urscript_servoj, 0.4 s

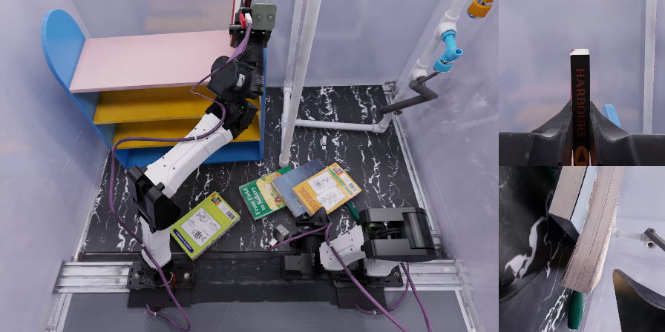R joints 89 90 18 -12 74 1, 167 -175 43, 96 1 -28, 27 -12 95, 68. L joints -46 110 118 34 -36 38, 439 31 581, 84 0 55, 8 -99 -12, 14. Camera -181 18 963, 51 2 -86, 0 -100 -3
servoj([1.5477, 1.5713, 0.3173, -0.2091, 1.2950, 0.0154]) # right
rq_move(79) # right
servoj([-0.7951, 1.9151, 2.0640, 0.5973, -0.6365, 0.6640]) # left
rq_move(219) # left

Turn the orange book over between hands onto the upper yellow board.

servoj([1.4831, 1.5240, 0.2258, 0.1687, 1.3043, -0.3054]) # right
servoj([-0.8026, 1.9563, 2.0319, 0.6702, -0.6245, 0.6653]) # left
rq_move(255) # left
